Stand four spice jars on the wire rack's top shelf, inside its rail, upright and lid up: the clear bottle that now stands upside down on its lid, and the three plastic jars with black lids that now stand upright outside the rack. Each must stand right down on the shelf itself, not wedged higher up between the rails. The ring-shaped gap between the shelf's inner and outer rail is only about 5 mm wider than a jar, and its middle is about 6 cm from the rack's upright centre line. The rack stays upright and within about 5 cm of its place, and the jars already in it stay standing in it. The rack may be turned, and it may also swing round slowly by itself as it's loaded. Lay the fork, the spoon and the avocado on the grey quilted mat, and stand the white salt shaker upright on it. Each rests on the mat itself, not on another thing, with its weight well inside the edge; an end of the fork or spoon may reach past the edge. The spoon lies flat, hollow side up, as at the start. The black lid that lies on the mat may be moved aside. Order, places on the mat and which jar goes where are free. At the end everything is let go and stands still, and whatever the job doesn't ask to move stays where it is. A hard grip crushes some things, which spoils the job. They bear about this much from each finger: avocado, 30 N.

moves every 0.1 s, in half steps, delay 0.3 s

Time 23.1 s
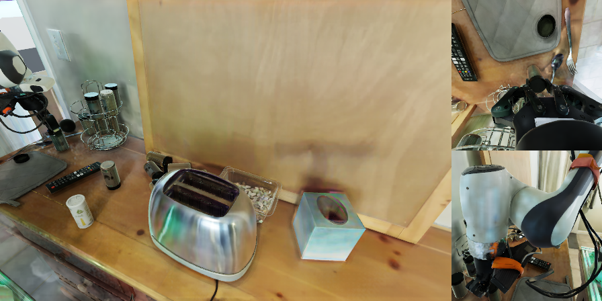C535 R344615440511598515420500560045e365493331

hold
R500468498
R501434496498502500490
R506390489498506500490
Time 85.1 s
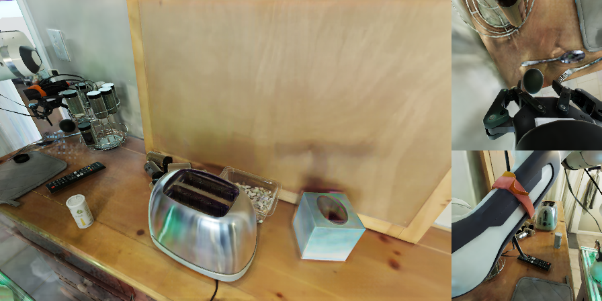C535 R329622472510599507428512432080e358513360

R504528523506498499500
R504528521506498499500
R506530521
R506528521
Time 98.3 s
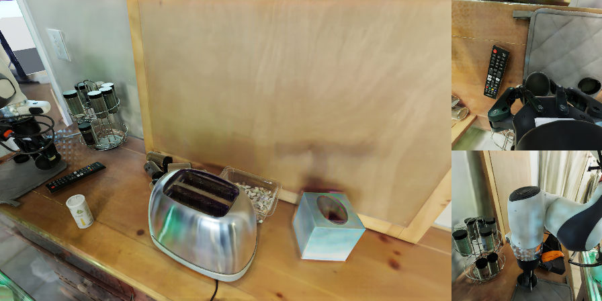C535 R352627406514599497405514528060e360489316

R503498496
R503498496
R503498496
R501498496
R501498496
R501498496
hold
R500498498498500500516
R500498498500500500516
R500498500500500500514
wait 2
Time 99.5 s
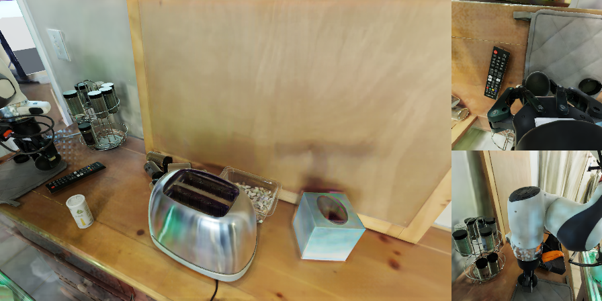C535 R352627406514599496405514528074e360489316

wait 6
R494470501
R489438502
R475412528502504502460
R458398553503508505460
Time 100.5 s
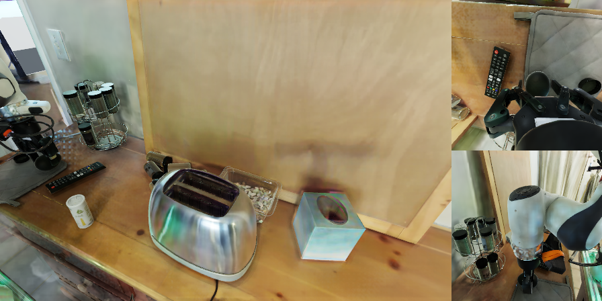C535 R353626406514599496405515528076e360489315

R447424572503510509460
R443460583500514510462
R442492589500516512472
R451512571496514509481
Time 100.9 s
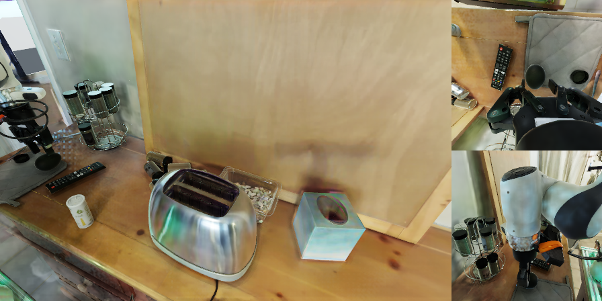C535 R349611413515599498406515531050e359489313

R450522576496514509490
R449520582496514509500
R447516594498514510500
R456514577499512508500
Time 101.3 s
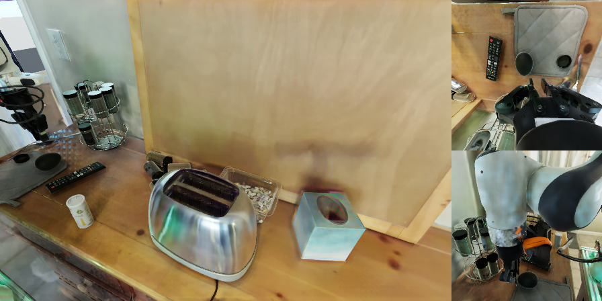C535 R344610423512599498408511538026e360490320

R459516582499512506500
R460518586499514506500
R458518598499516504500
R465518581499512504500
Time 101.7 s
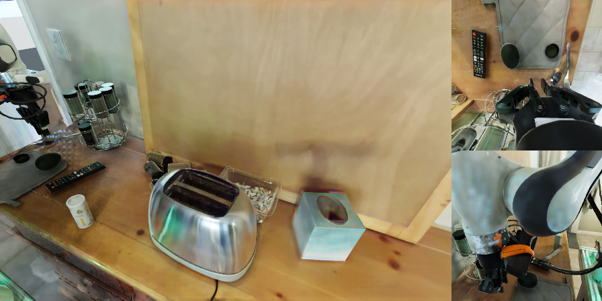C535 R338610434507600499410507544026e361493330

R474528587499514504500
R485534587499514504500
R491536588499516504500
R494536582499514504500
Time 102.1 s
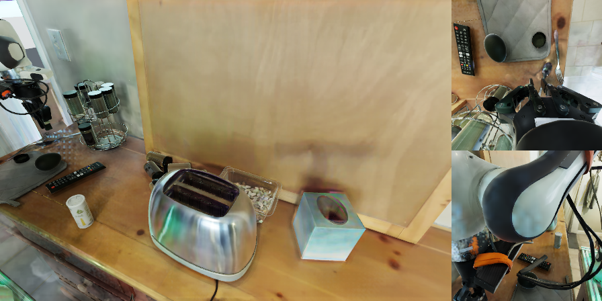C535 R334611443505600499413505549026e361497339

R495530560500510502500
R503532549500508502500
R509530540500508502500
R514530535500508500500
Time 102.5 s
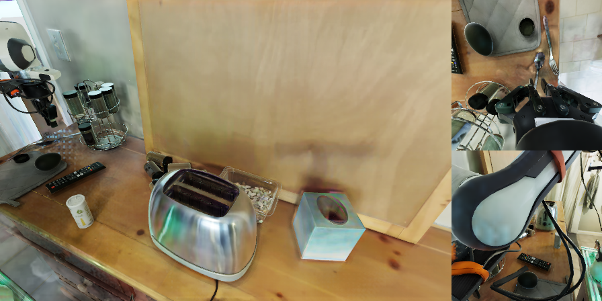C535 R333614454502600500416502555026e362502347

R514530533500508500500
R513528531500506500500
R511528528500506500500
R511528528
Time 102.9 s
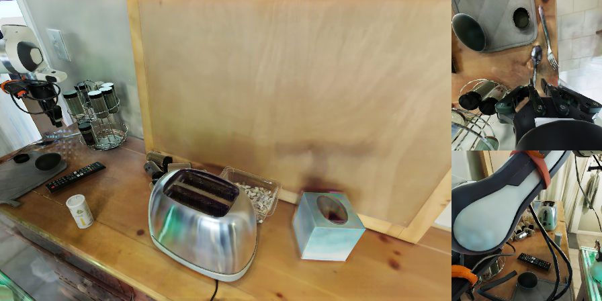C535 R335616457501600499418501557026e363504350

R512528526502506500500
R512526524
R508522522
R504518521
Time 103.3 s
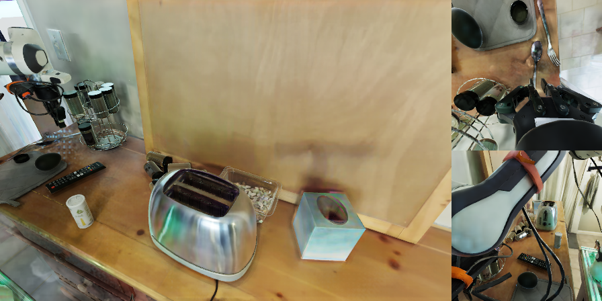C535 R336618459501600499420501559026e363506352

R503516519
R503516517
R503518517
R503518517
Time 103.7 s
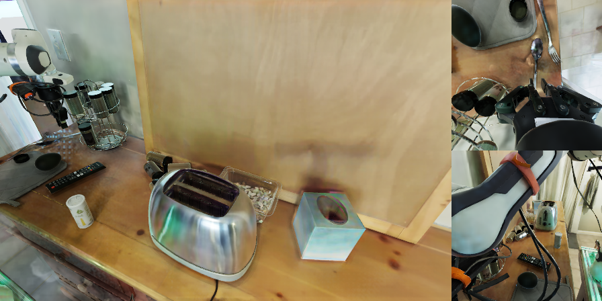C535 R337618460500600499420501560025e364507353

R501516514
R500512512
R499506508
R497500504
R498498502
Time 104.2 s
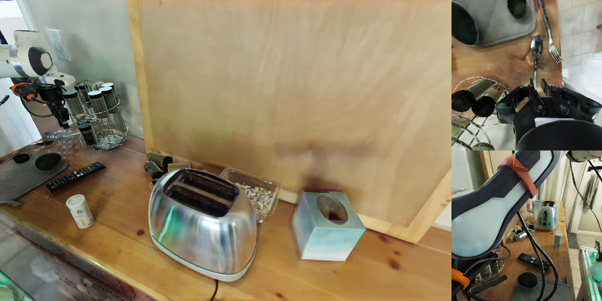C535 R338621461500600500420501561025e364507354

R496496499
R498498498
hold
R503498496
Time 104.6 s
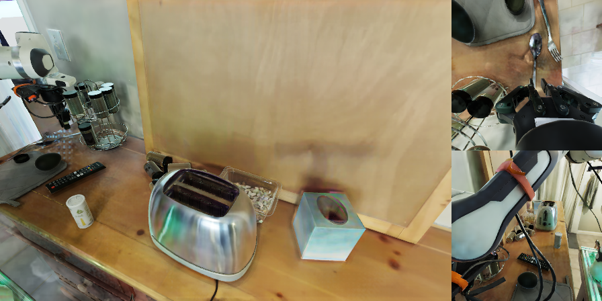C535 R337621462500600500420500561025e364508355

R503498496
R503498496
R501498496
R501498496
R501498496
R501498496
R501498496
R501498496
R501498496
R501498496
R503516496496500497500
R503534496493498493500
R503552496490498488500
R500564498488500488500
R498562502488500490500
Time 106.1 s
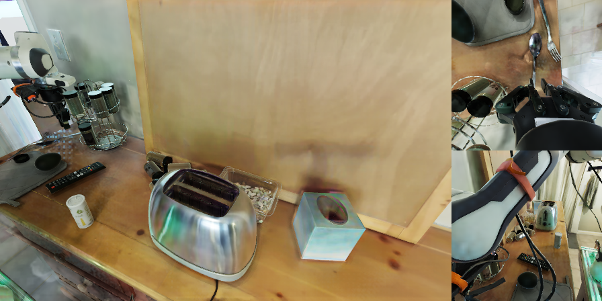C535 R338621462502600500420501560025e363508356

R499554508489500492500
R500536512493500495500
R500522514494502497500
R500512512
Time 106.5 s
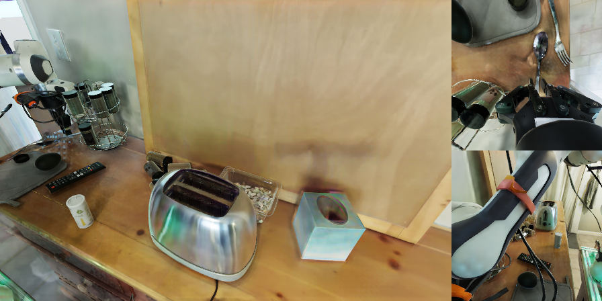C535 R338629460508600496420509559025e362511358

R498506510
R498506510
R499508508
R499508508496500499474
